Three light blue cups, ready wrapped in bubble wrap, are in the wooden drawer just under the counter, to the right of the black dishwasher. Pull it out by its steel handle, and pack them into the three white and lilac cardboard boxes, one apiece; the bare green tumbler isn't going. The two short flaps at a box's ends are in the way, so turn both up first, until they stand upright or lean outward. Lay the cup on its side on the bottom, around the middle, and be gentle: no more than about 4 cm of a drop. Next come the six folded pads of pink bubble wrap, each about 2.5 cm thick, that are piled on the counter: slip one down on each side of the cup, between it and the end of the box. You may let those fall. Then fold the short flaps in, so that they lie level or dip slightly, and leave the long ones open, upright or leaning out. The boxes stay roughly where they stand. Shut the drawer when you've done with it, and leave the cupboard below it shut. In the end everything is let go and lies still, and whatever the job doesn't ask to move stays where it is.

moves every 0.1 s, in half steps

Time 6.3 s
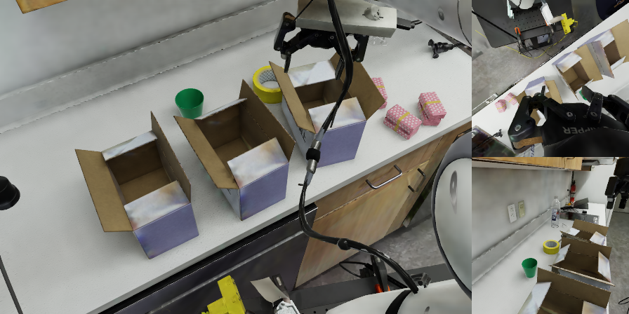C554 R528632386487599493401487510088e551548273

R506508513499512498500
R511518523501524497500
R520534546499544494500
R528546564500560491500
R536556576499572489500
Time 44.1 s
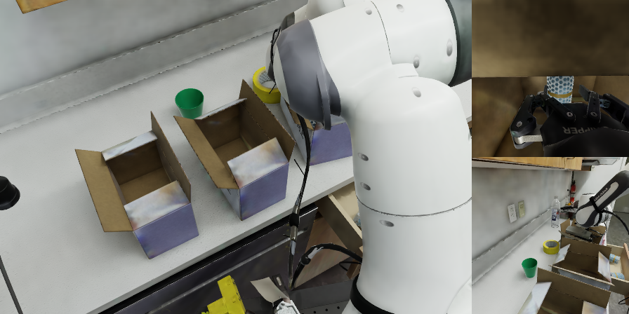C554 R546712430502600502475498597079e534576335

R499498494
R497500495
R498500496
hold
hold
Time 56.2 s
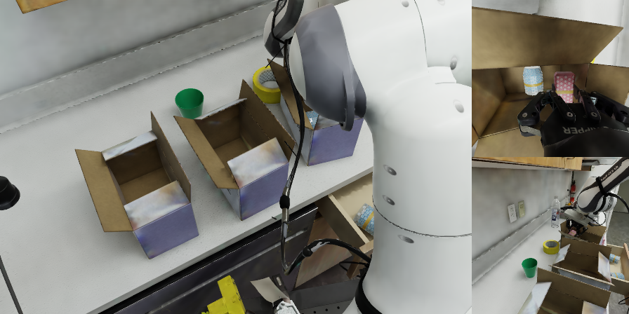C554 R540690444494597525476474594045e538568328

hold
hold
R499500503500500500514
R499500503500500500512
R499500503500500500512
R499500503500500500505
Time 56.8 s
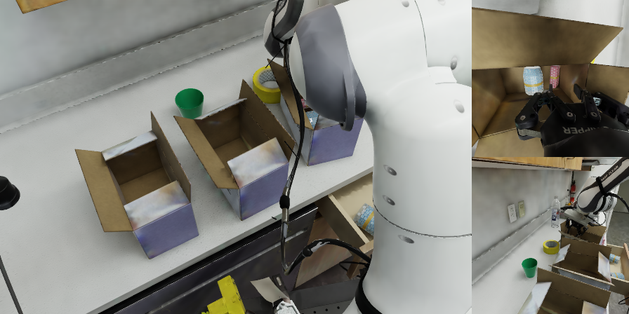C554 R540690444494597525476474594057e538568327

hold
hold
hold
hold
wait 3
R502472495
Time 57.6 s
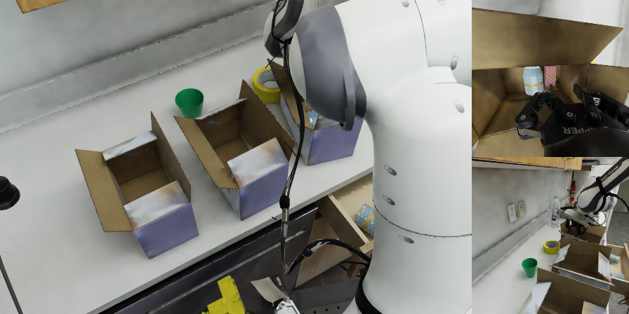C554 R540690444494597525476474594056e538567327

R503444488
R508394474
R514352460
R530338446498490496500
R542342436497480495500
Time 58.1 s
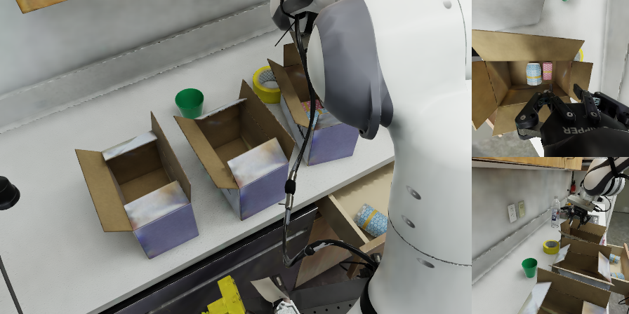C554 R542669442493596525473474592056e541560318

R566396440497458493514
R584448449497438488514
R596492461495426485510
R599514471497420484500
R590518479495418485500
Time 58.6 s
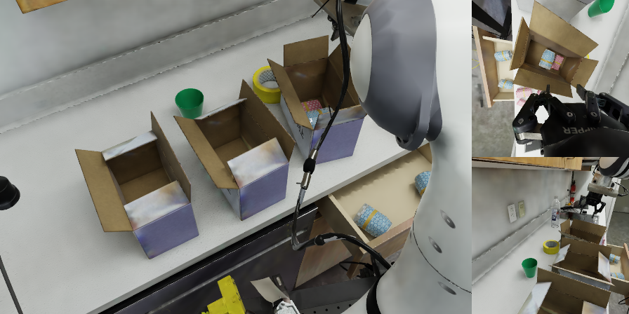C554 R557658434490598519436478574069e548555309

R583514487496418486500
R580508495496418486500
R579508502498418486500
R580510506498416486500
R581512508495416485500
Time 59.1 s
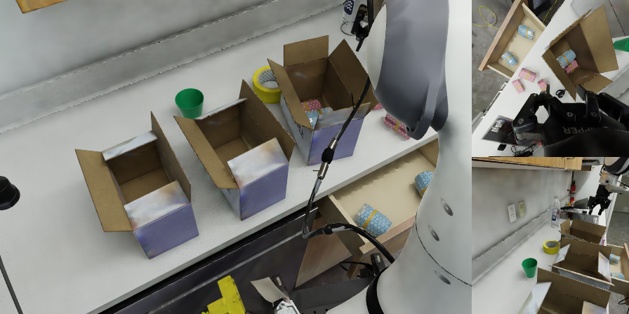C554 R572658429488599512406485530069e552556311

R585514506495416485500
R588516509494416483500
R594524506496416482500
R596530505495416480500
R599550504495416480500
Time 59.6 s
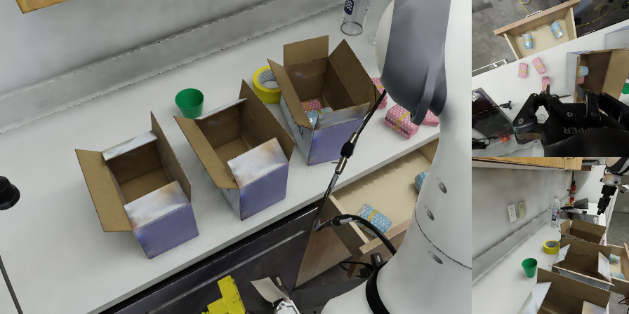C554 R586659427491599505403492477069e555558315

R604564504495416480500
R597608505496426482500
R590644508496434482500
R567676515498456486500
R544694517498474487500
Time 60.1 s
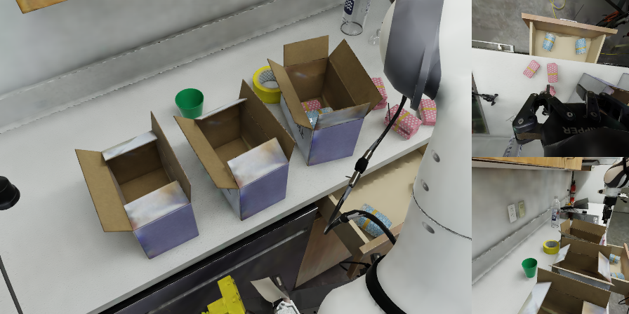C554 R600675425495600500419496441069e559564323

R524672517502488490500
R513642518503494492500
R510588517505498496500
R510544517506498495500
R512516516507500497500
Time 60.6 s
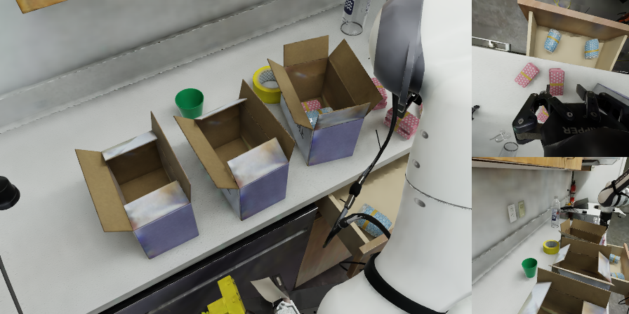C554 R601700425498600497422497437069e560573333

R512504516507500497500
R511504515505500497500
R511504515505500497500
R508504512
R504506509
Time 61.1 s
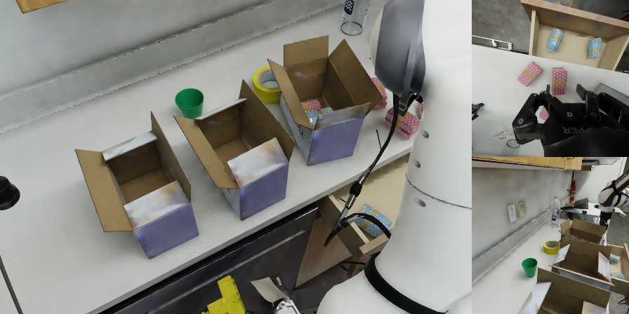C554 R602699427499600500422499437069e560573333

R503506505
R502508504
R501506502
R501504502
hold
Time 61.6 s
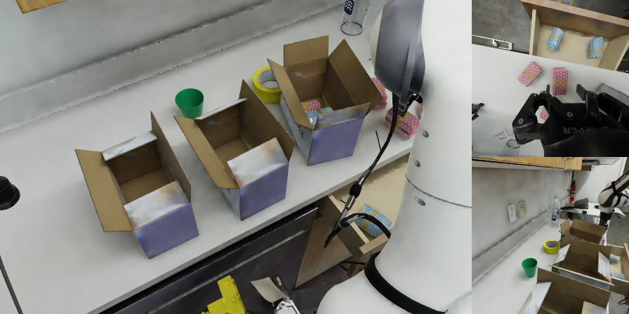C554 R602700427499600500422499437069e561573334

hold
hold
hold
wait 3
R499516498
R500532500
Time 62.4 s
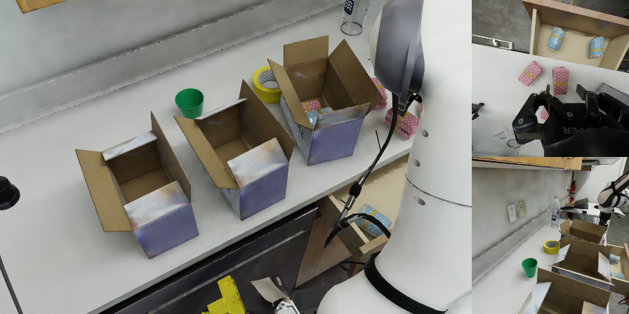C554 R603701427499600500422499437069e561574334

R498550501
R499562503502502499500
R500562504
R501558506
R501538506
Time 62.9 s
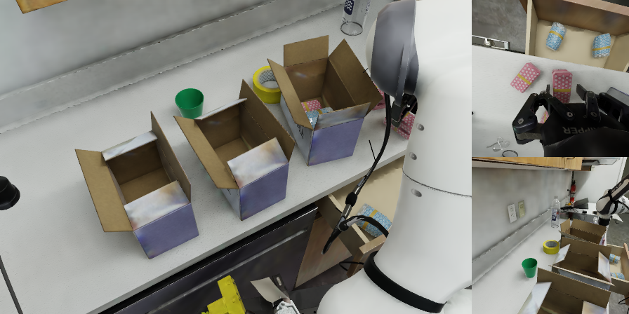C554 R602711427499600500422499438069e561578338

R501518506
R503504505
R503496505
R502496504502500499460
R501496502500500500460
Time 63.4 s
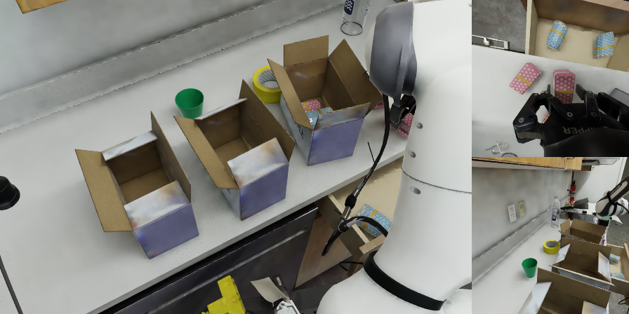C554 R602713428500600500422500438061e561580339

R498498501500500500460
R498498501500500500460
R499500498500500500460
R499500498500500500460
R499500498500500500460
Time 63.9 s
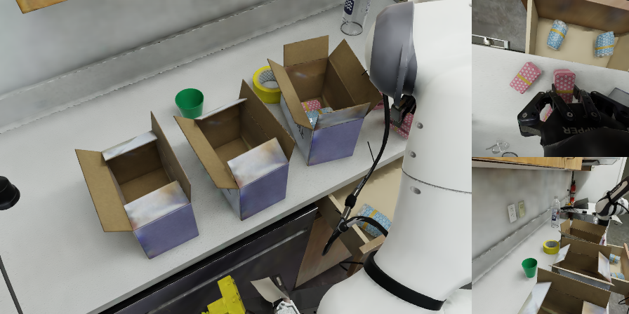C554 R602713428500600500422500438045e562579339

R499500498500500500460
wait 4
R499474498500512500490
R499450498500526500490
R499404498500548500490
R499366494498566501490
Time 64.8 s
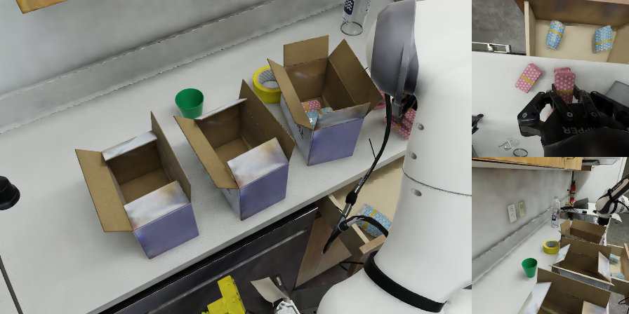C554 R603707429500600502414501449045e561577337

R495336489496578502490
R491324486496584502490
R483328484496586502490
R479338479494588501490
R466358474492588497490
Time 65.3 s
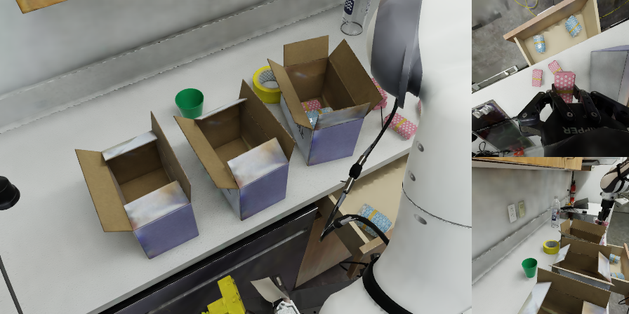C554 R602680430499600503400499492045e557567328

R456374472489588496490
R434398467488588494490
R419414465488588493490
R399436460487588491490
R383454454487590491490
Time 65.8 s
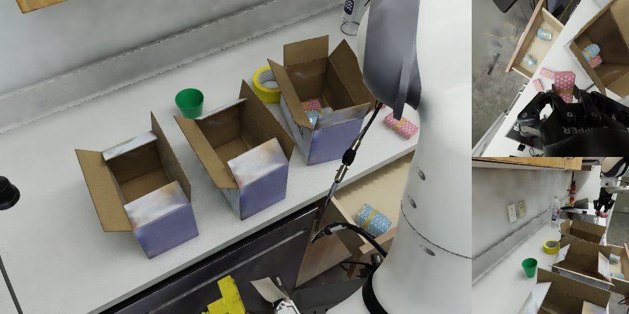C554 R587661428501600500413501549045e551560319

R367472448486590489490
R359484441485588487490
R355492438483588488490
R355492436483588488490
R372512437486580489490
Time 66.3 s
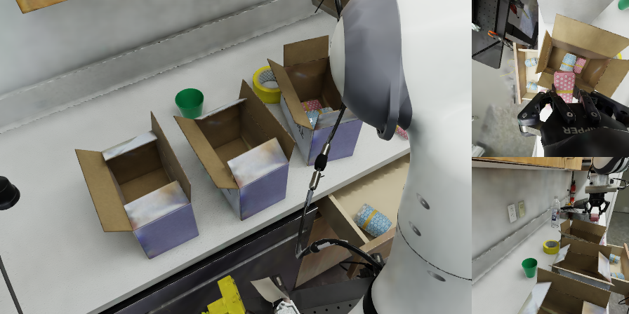C554 R558659422503600491450509586045e545558314

R391530439488572488490
R439564442489550490490
R477592447492532493490
R506612457496518495490
R517626465498512496490
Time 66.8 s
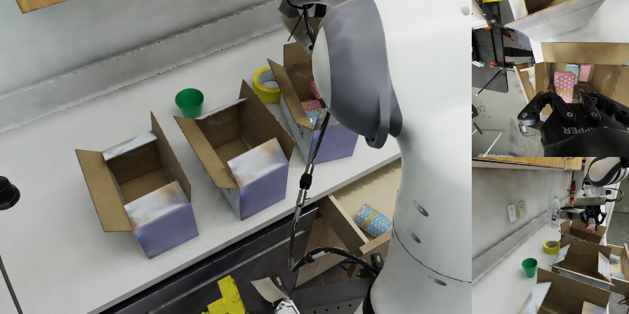C554 R547673415504599486472515595045e541559315

R513618472498510496490
R509604478499508498490
R504566485
R502534490
R499510494
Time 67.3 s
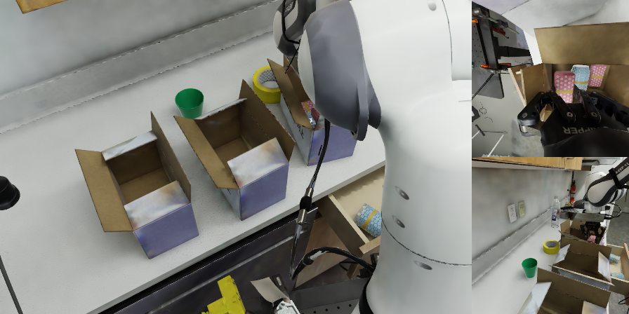C554 R549689412505599485474515595045e539562319

R500498496
R500496496501504502514
R500496496500502500511
R499496494500502500511
R499496494500502500505
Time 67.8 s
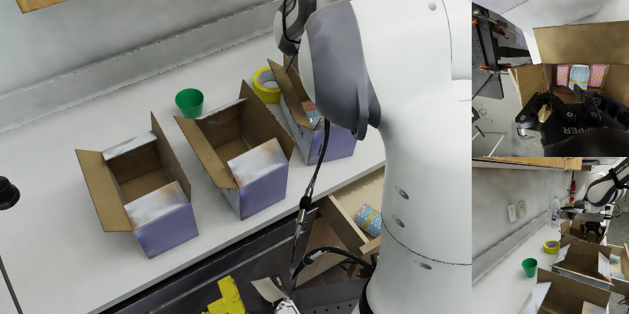C554 R549689412504599485475515596056e539562319

R499496494
R499498494
R500498496
hold
hold
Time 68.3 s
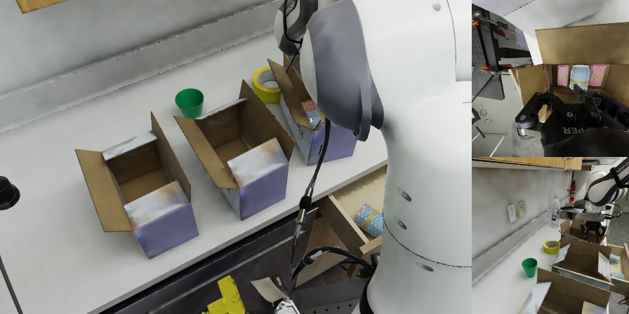C554 R549688412504599485476515596056e539561318

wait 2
R498472505
R498446510
R497394517
R497350521
R504342500504498500500
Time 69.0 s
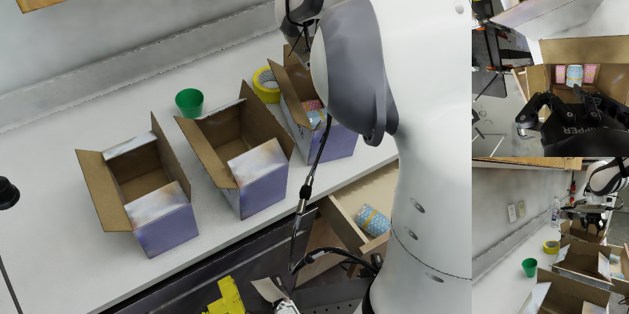C554 R547675414503599487476513596056e542558313

R513352476513498500500
R522408443519498502533
R524458415522500505533
R517492428517500503530
R508508447510498502521
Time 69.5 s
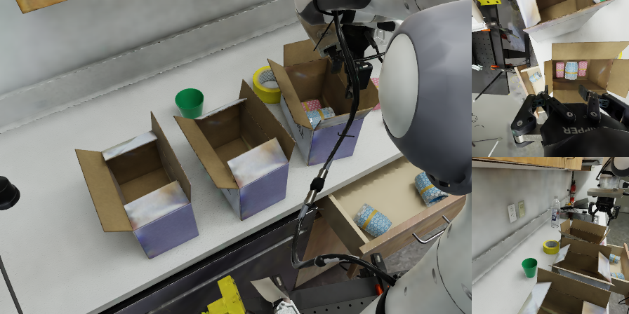C554 R550660408500600498476502597076e550551297

R502506472504498500513
R501504493
R504502503
R505500506
R505500506
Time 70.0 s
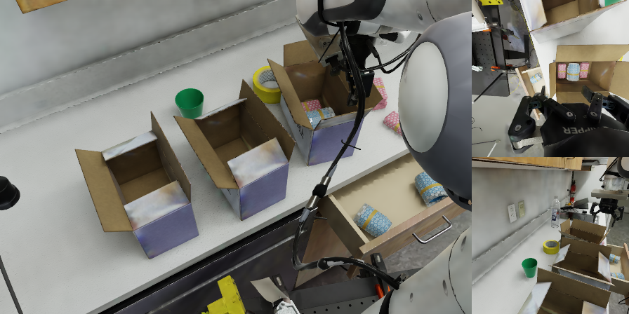C554 R550661404499600500476500597089e552550293

R506500504
R506500504
R504500503
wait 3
R504514489
R509528476
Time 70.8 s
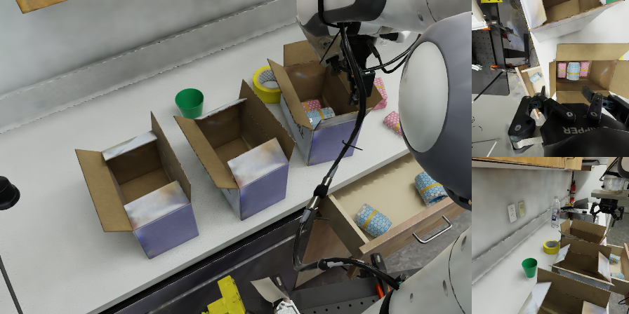C554 R551661404500600500475500597089e552550293

R509556476
R506578480
R500588496
R495590513
R487564546
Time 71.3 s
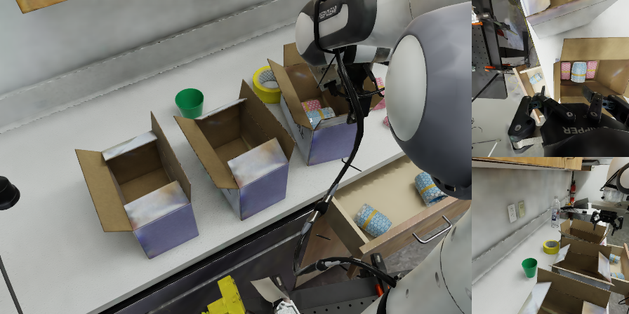C554 R551674402501600501477500597089e550551297

R478538575
R473518597
R468510610
R470526605
R474542594495496503500
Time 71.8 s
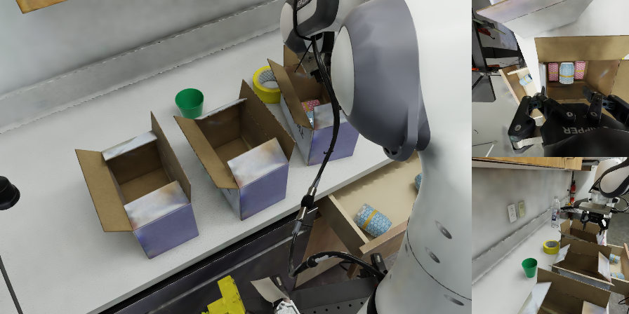C554 R547677417501600504477497597089e543556309

R479556572492496502500
R485562556493496503500
R491560537493496503500
R494554525494496505500
R495536518496496506500
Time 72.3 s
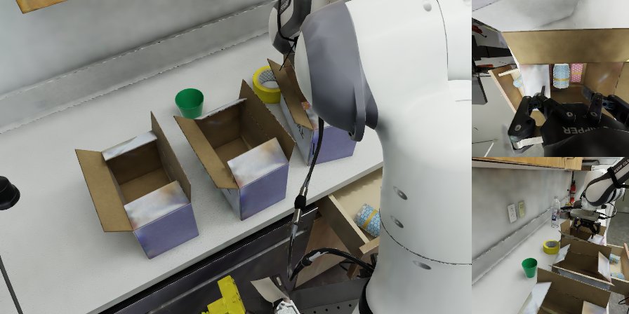C554 R546686424503600501477500597089e538562320

R496522515499496507500
R495512513499496507500
R494506512499498507500
R490478520503498507500
R487452528506498508500
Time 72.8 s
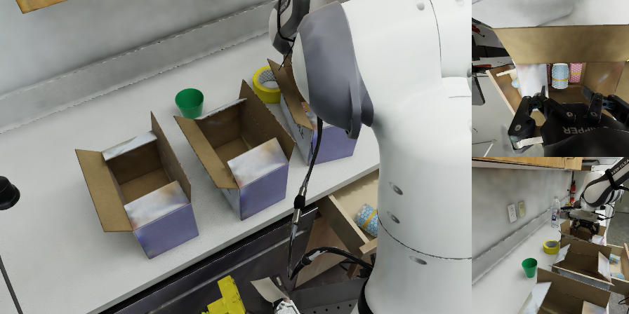C554 R546687425503600501477499597089e538563321

R485404543513496509500
R481362549516496510500
R474364570524498513500
R471380587528498513500
R469436601531498514500
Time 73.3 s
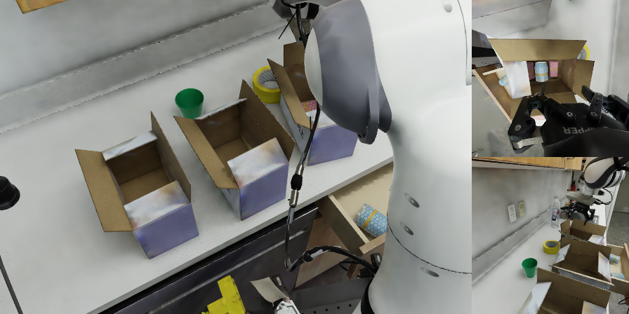C554 R542665440498598518477482595089e540560318

R466486616533498513500
R475546587522498509500
R488590559513498505500
R498610528503498501500
R502614510
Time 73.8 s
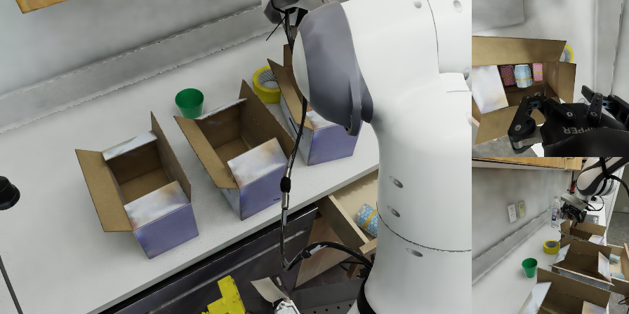C554 R538671452494595530478469593089e538564323

R510574471493496499500
R516536437487496500500
R521510408477498498500
R525498390469498495500
R525508384459498493500
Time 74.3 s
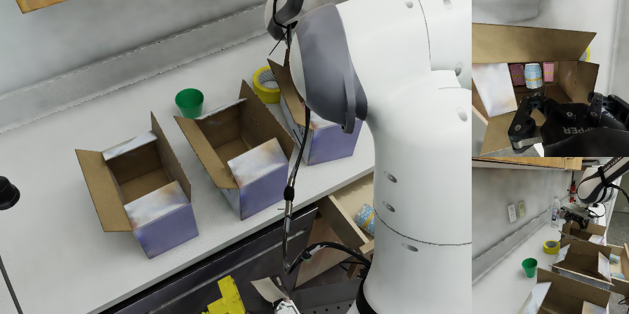C554 R542682443497598520475480595089e538566325

R521520390456500492500
R513532416463502493500
R507540441473502495500
R505530464482502495500
R504522476489502496500
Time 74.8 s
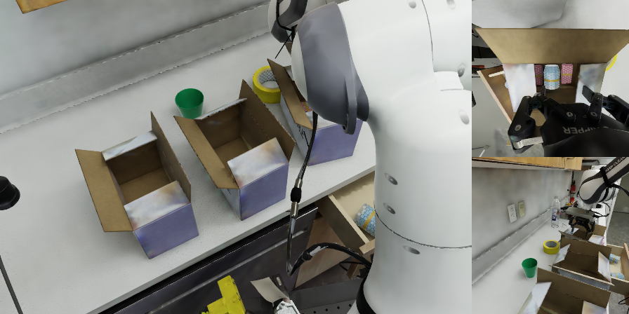C554 R543686432499600503475496597089e538565324

R503512483492502497500
R503506488494502496500
R503502488495502498500
R503502488495502498500
R502502490
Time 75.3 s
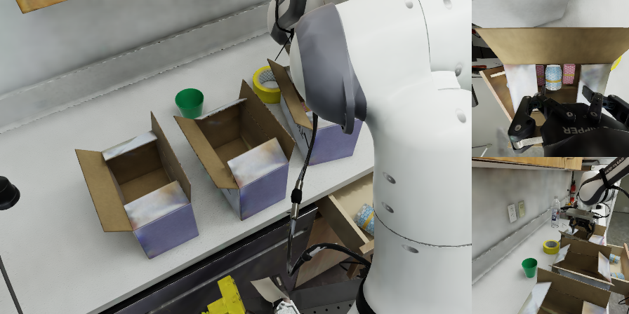C554 R544687431500600502475498597089e537566325

R503500492
hold
hold
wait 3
R498474501
R498446501
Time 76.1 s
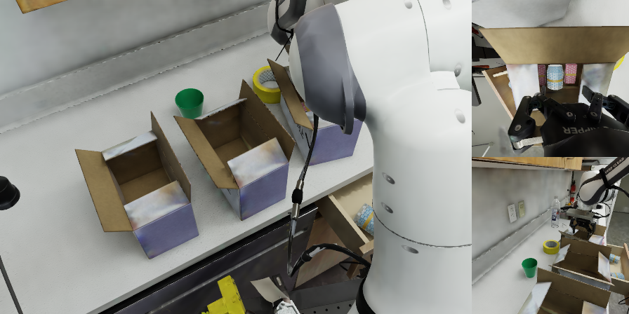C554 R544687430500600500476500597089e537566325

R498396501
R497354499
R469344477502496504500
R438350454504492503500
R399398424506486504500
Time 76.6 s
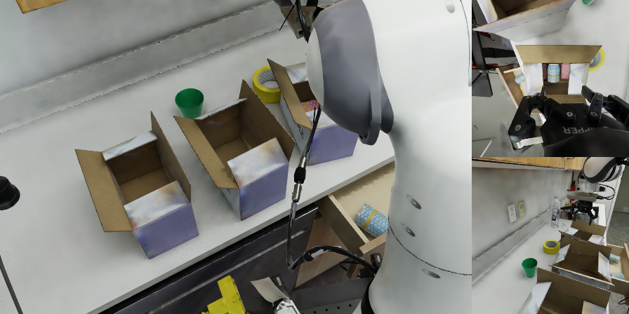C554 R542666430501600500474500597089e540560316

R369446401507484506500
R353484382507482506500
R351500374507480506500
R353502377512480506500
R357498380512480507500
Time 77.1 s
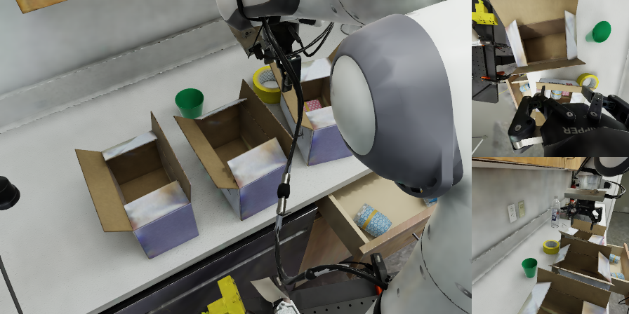C554 R513659411500600502463498593089e542552300

R363494384515480508500
R367492388513480509500
R392492408513484509500
R416494425512486507500
R452496454510492506500
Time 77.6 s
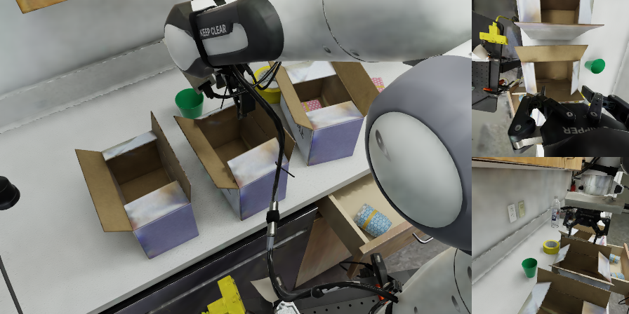C554 R490658393498600507453493588089e544549290

R480498476507496506500
R496500491507498506500
R499500498506498504500
R499500498506498504500
R499500498506498504500
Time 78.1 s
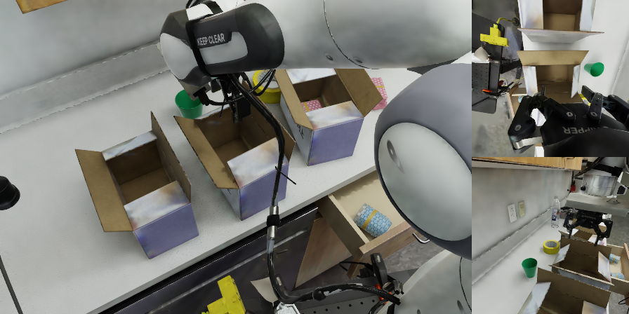C554 R489658392497600508452492587089e545549289

R498498496504500505500
R500498496
R501498497
hold
hold
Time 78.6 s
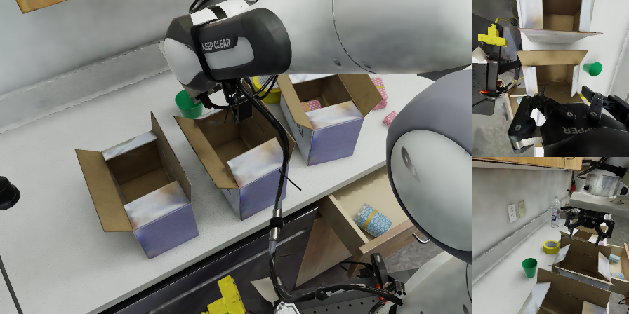C554 R489657391495599510452489587089e546549287

hold
hold
hold
R490512531506500504500
R485524561512500506500
R479556590520498510500
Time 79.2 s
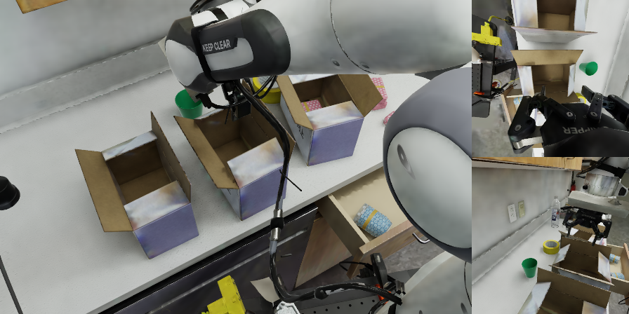C554 R488658395493599515453484587089e545549289

R475584610525498515500
R473610597525498515500
R477622577524498513500
R475604567520498508500
R470578563517498507500
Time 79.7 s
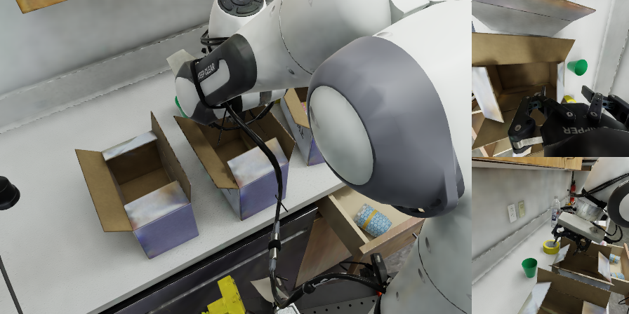C554 R484673409484594530455466583089e537553300

R474544548509498505500
R481520535
R486504527
R490498520
R484490527
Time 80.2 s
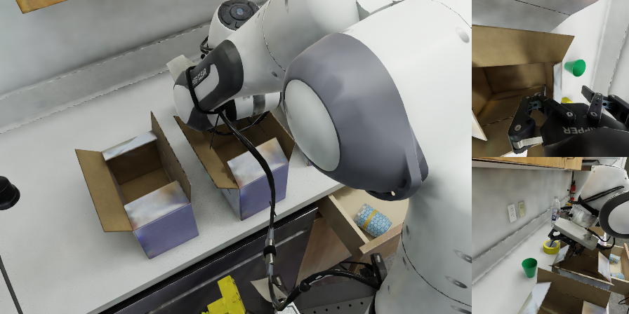C554 R482678414482592534456462582089e533555305

R478482537
R473476546500498500500
R472474549
R469482552500498500500
R469488557
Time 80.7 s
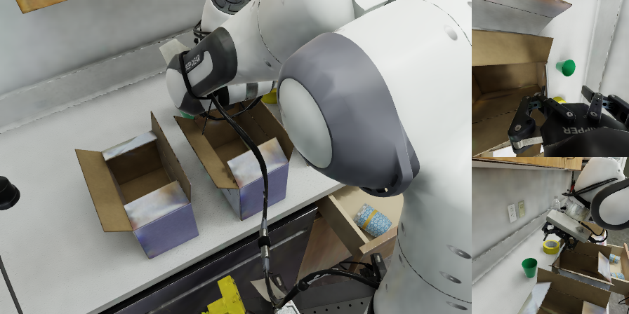C554 R477672421481591537457458580089e532556306

R469504557
R468514558497498499500
R483492526491498495500
R500468496485498492500
R533454438473498486500
